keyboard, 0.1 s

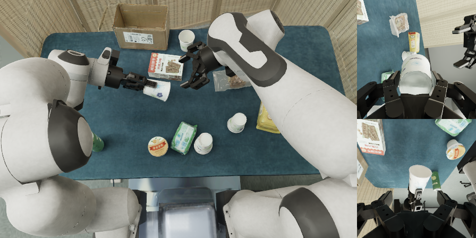R 12 757 408, -70 71 -5, 6 -1 -100, 85. L -100 835 396, 93 36 -11, 33 -92 -20, 58. Camera 1063, 0 95 31, 100 0 0

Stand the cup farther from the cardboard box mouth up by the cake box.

R> x1 L> d6 r3 w1 k2 q2 l3
